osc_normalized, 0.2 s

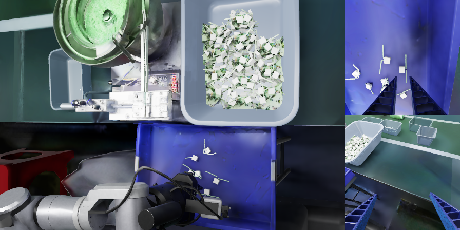R 231 -410 199, 73 32 -60, 39 -92 -2, 103. L 117 112 -6, -4 -16 -99, -100 8 2, 26. Camera 301 -201 856, 2 41 -91, 1 -91 -41

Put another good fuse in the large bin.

[0.000, 0.000, 0.000, 0.000, 0.000, 0.000, -1.00, 0.005, 0.003, 0.001, 0.000, 0.000, 0.000, 0.51]
